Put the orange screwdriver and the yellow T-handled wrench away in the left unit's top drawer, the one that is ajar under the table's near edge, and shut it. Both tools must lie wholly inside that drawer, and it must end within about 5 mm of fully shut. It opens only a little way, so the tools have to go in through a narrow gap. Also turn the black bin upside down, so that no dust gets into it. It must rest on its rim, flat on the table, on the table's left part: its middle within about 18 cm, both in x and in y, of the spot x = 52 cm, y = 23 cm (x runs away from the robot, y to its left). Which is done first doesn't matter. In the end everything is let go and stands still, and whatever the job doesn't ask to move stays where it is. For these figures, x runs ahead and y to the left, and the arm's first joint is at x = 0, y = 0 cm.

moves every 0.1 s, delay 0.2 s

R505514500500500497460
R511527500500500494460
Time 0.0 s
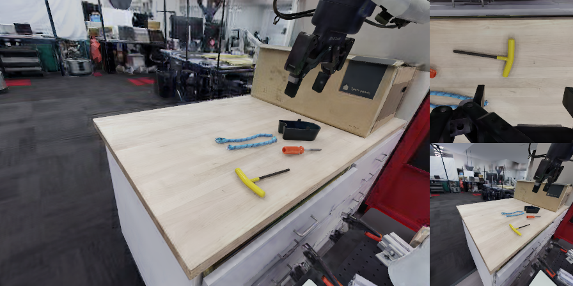C528 R549527355492599515420502440088e657463282

R513535501501499493460
R511532503501500494460
R512531502501500494460
R512533502501500493460
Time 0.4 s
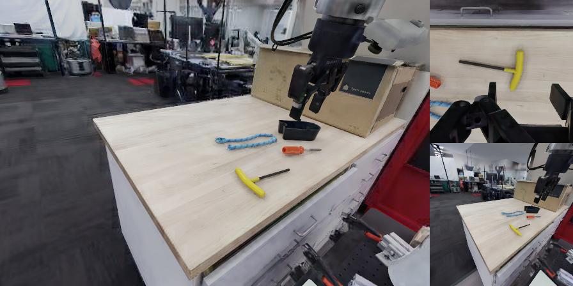C528 R553537355500599515421509440059e656463283

R512533502501499493460
R512532502501500493465
R512531503501500494475
R512532502501500494485
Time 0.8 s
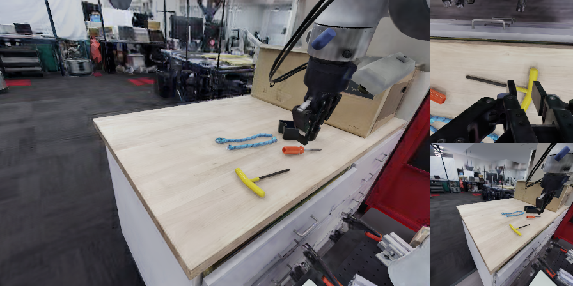C528 R559553355511598516423518439014e653461284

R511532501501500494495
R511532502501500493500
R511532502501499493500
R512532503500499493500
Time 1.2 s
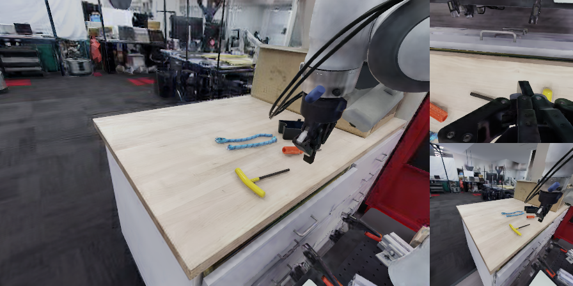C528 R564565355519597516425525439000e648459286

R512532502501500494500
R511532502501500494500
R511533501501500493500
R512533502501500493500
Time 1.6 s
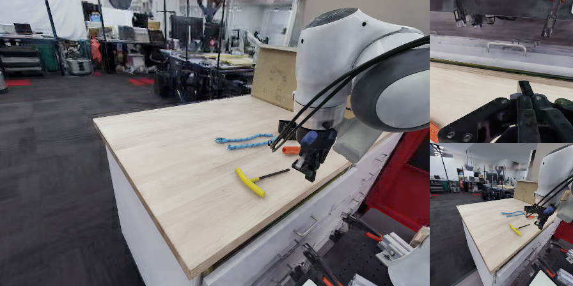C528 R570580355530594517429534438000e639456293

R511532503501500494500
R512532502501499494500
R511532502501499494500
R510532503502500494500
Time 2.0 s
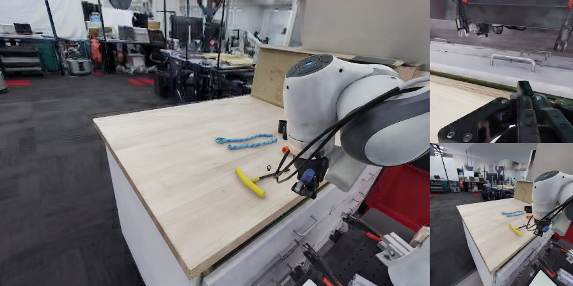C528 R575592356538591518432540438000e630454301

R509532505504500498500
R508531507506500500500
R508530509510500505500
R505530510512500508500
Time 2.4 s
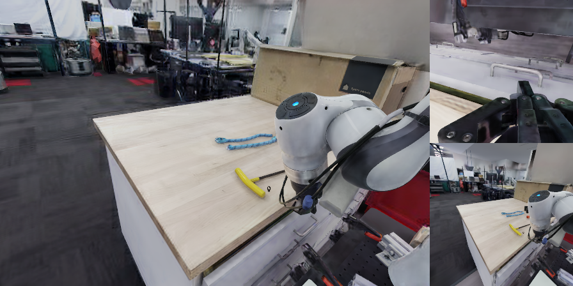C528 R579605357543588521435547440000e619454314

R503519506507499506500
R503515506506500505500
R500513510507500505500
R503518507507499505500
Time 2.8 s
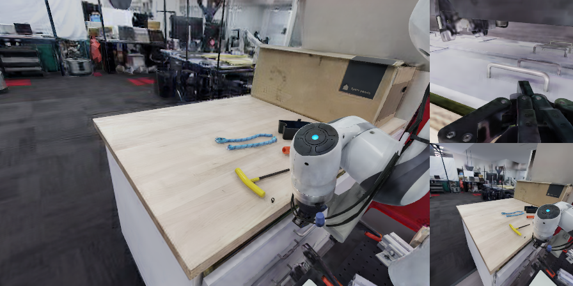C528 R582615360536587532431548446000e614455326

R503514504503501503500
R499507506502500503500
R500506504
R502509503501500501500
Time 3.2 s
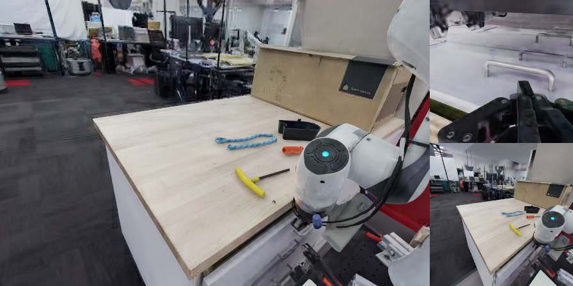C528 R582620362531587538429548449000e611458335

R502509503501500501500
R500507504
R501507503502500501500
R501507503
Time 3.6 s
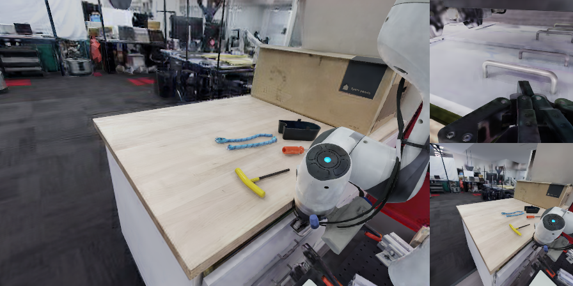C528 R583623364530587540428548450000e609459339

R500505502
R500502501
hold
hold
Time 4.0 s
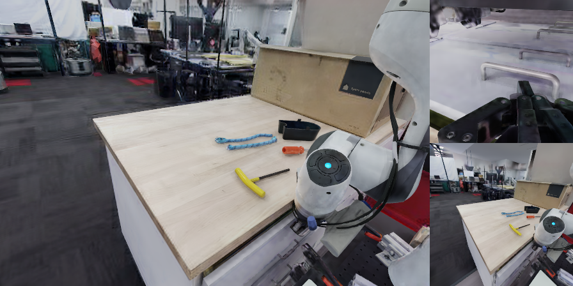C528 R583625364529586541428548450000e608461342

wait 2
R499503501
R498507503
R498509503
R499509502
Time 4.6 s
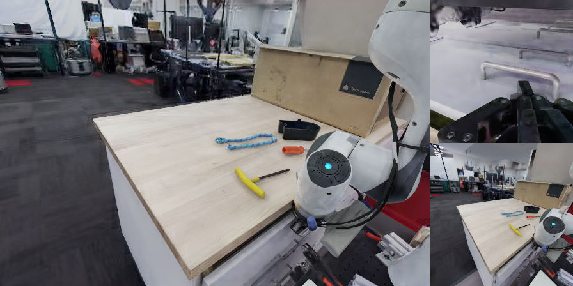C528 R583626364529586541428548450000e608461343

R499505500
R500504499
R502504496
R504504494
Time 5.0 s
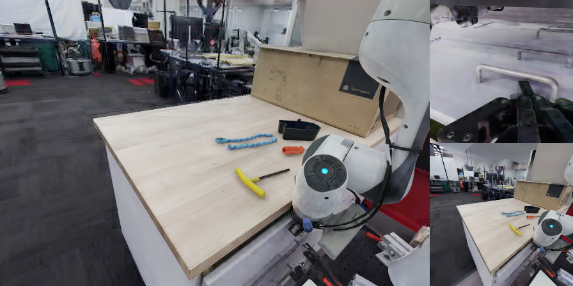C528 R583628365529586542428549451000e606463346

R508504489
R512504484
R515504481
R515504481
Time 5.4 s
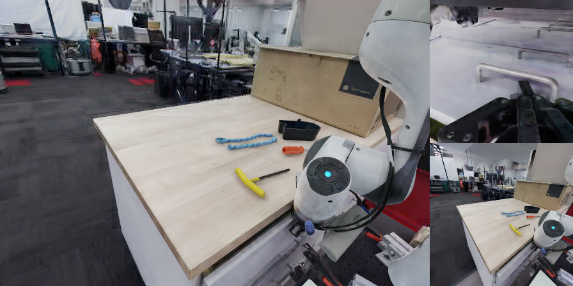C528 R584628363529586543428549451000e606463345

R512504483
R510504486
R509504488
R508504488
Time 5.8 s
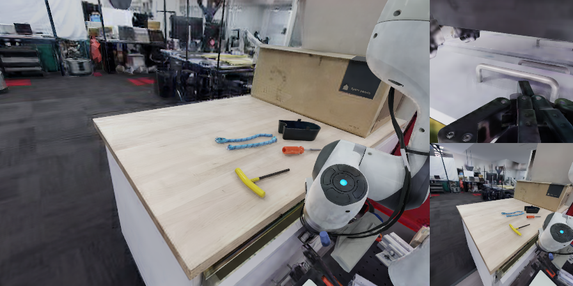C528 R588628359529586543428549451000e606462344

R508504489
R508504488
R508504488
R509504488
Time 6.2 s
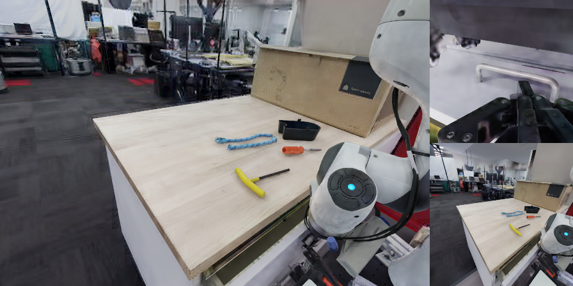C528 R590628357529586543428549451000e606462343

R507504490
R505504492
R504504493
R504504493
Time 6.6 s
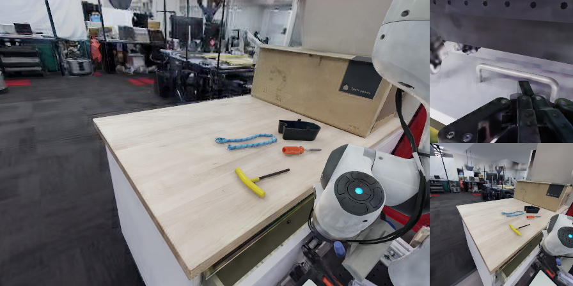C528 R591628355529586543428549451000e606461341

R504504493
R504504493
R504504493
R504504493
R504504493
R502500496
R500497499
R498488495497501499500
R496480493497500498500
R494475490493500493500
R495476489489500489500
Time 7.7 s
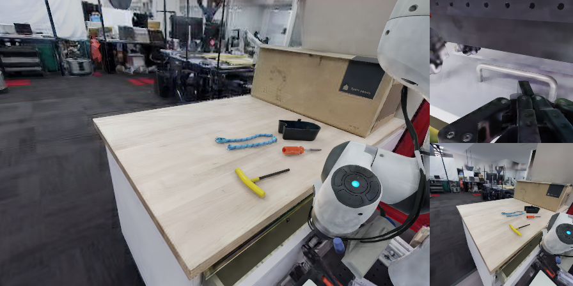C528 R590624354530587540428548450000e609459336

R492475489487500486500
R491472490488500485500
R492472495488499487500
R494475501488497490500
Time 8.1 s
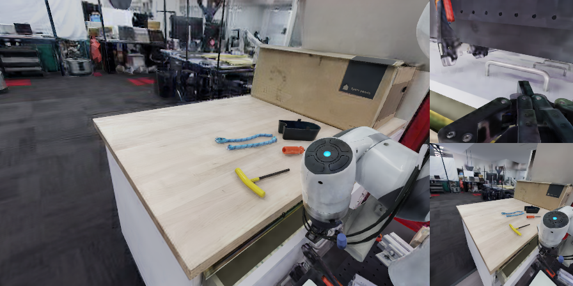C528 R588615350543585528436551442000e614455322

R502480515490494496529
R507484524491491501529
R511485529491490505526
R511486528490491505517
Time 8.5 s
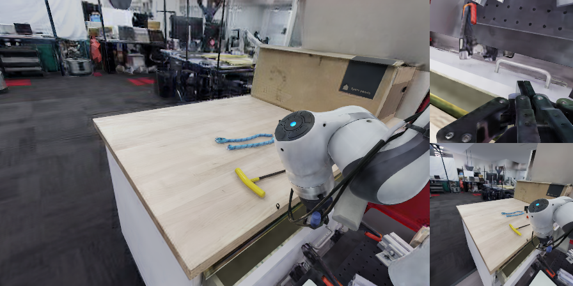C528 R587606353552583519447549431008e618454315

R509485527490491505507
R508485528490491506500
R509485528490491508500
R509485527491491508500
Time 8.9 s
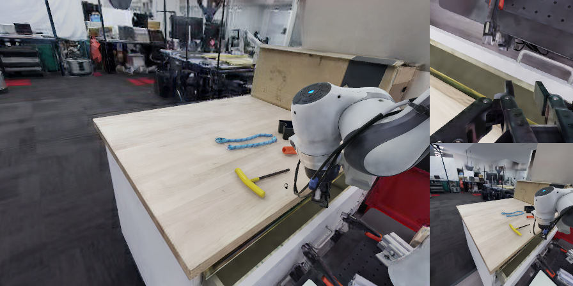C528 R591600365544589514455535418029e626453307

R508486527491491508500
R508486528491491508500
R509487530491492510500
R509489530492492511500
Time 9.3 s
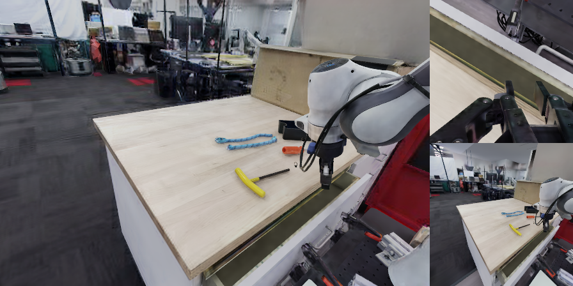C528 R594593377532594507464519409029e631453304

R509492530492491511500
R508494530493491511500
R507495532494491512500
R508494532495491513500
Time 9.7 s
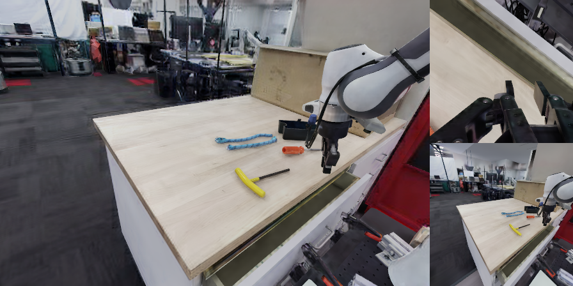C528 R598589391516599498476502403029e634453309

R508494531495491513500
R507494532496490513500
R506494532497490513500
R506494531498491513500
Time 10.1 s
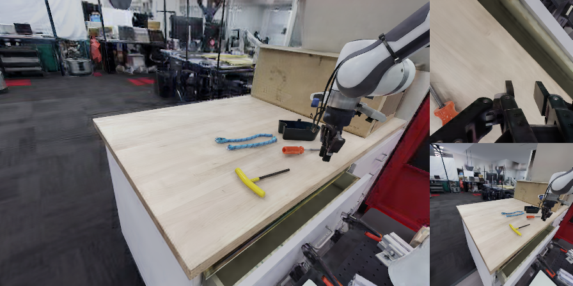C528 R602587403501600493489493401029e635452317

R507493531499490513500
R508493532500490512500
R507493533501490512500
R507494533501490512500
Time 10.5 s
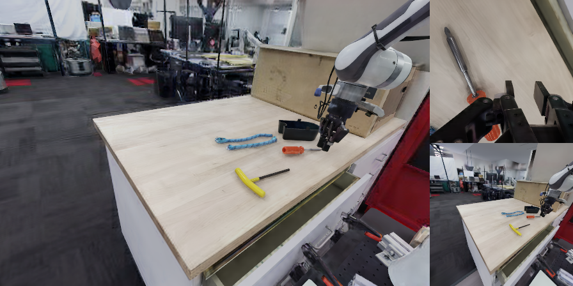C528 R605584416485598490505490401029e634453326

R507494530501490511500
R507495525501491509500
R504495520502493507500
R502497511501497504500
